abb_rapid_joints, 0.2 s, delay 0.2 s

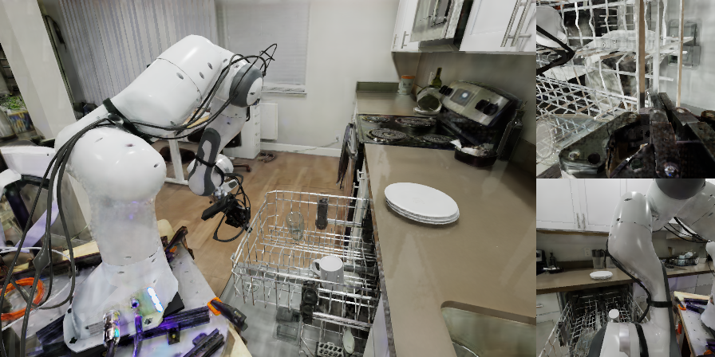R joints 16 55 27 -118 -89 120 78, 416 243 -200, 38 -49 -79, -47 63 -62, 0. Camera -16 -501 451, 52 73 -44, 81 -58 0
MoveAbsJ [15.6,55.1,26.7,-117.8,-89.1,119.8,77.7], vmax, fine, tool0;
g_MoveTo 0.1;

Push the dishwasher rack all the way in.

MoveAbsJ [10.1,52.4,21.2,-118.7,-95.1,124.8,73.1], vmax, fine, tool0;
